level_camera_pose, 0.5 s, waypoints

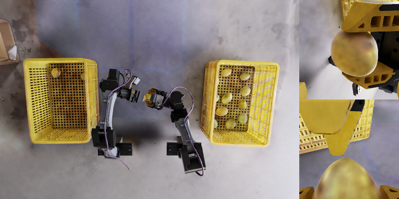R -4 1212 -154, -90 36 25, 27 2 96, 50. L -51 1187 -150, 81 53 -25, 52 -85 -9, 72. Camera 1500, 0 99 -14, 100 0 0
R499803211410536525527502596050 L487797213581553475552415491072

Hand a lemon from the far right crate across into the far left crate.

R499803211410536525527502596044 L500804211582553478551415487072
